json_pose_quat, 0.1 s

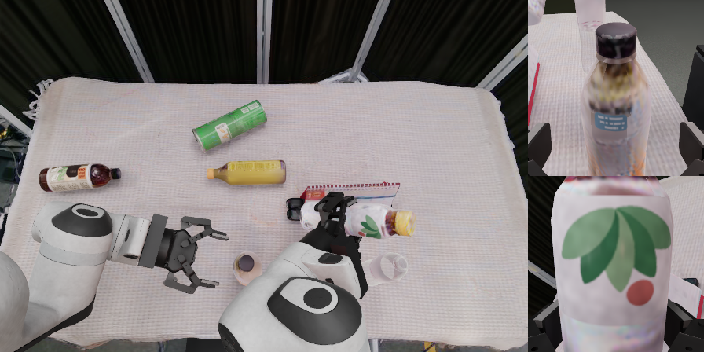R 415 -149 257, 68 -58 -45, -72 -39 -58, 55. L 326 102 161, -9 -92 -38, -100 10 0, 85. Camera 243 13 867, 36 2 -93, 8 -100 1
{"right": {"position": [0.415, -0.149, 0.257], "rotation": [0.003, 0.647, -0.554, 0.524], "gripper": 0.055}, "left": {"position": [0.326, 0.102, 0.161], "rotation": [0.412, 0.559, -0.615, 0.374], "gripper": 0.085}}

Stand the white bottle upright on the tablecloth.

{"right": {"position": [0.392, -0.139, 0.233], "rotation": [0.047, 0.679, -0.449, 0.579], "gripper": 0.015}}
